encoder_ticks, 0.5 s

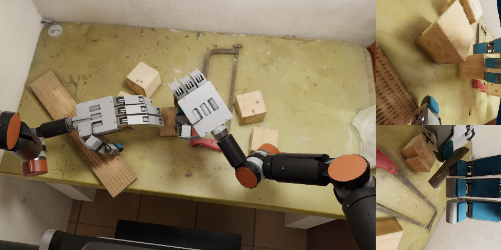R joints -39 95 147 53 -75 -70 -40, 504 21 167, 40 18 -90, -90 -10 -42, 0, tips -98 -75 129, -81 -84 113, -51 -89 94, -26 -104 88. L joints -5 90 100 -90 -109 -108 -3, 421 178 55, 13 -24 -96, 73 -63 25, 116, tips -102 47 144, -148 192 135, -118 207 134, -70 192 140. Camera 62 -55 1167, 35 4 -93, 12 -99 0
1607,3132,3715,2657,1198,1246,1589,0,-98,-75,129,-81,-84,113,-51,-89,94,-26,-104,88,1996,3074,3188,1025,804,824,2015,116,-102,47,144,-148,192,135,-118,207,134,-70,192,140

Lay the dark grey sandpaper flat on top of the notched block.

1608,3178,3694,2546,1205,1266,1665,0,-98,-74,129,-82,-84,114,-51,-89,94,-26,-104,88,1996,3074,3188,1025,804,824,2015,114,-102,48,144,-149,193,134,-118,208,134,-70,191,140
